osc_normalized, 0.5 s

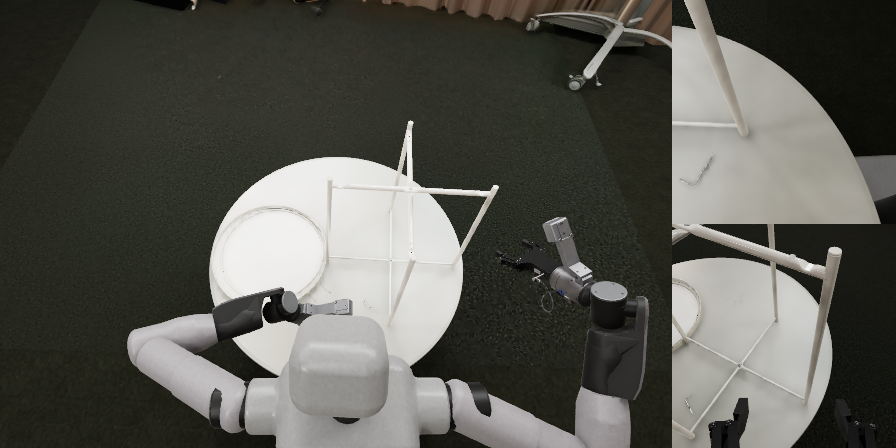R 364 -423 482, 75 33 -58, 40 -92 -1, 70. L 253 11 151, -1 -61 -80, -100 1 1, 70. Camera -93 19 1376, 51 0 -86, 0 -100 0

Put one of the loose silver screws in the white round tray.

[0.000, 0.000, 0.000, 0.000, 0.000, 0.000, -1.00, -0.174, 0.168, -0.206, 0.184, -0.035, -0.174, -1.00]
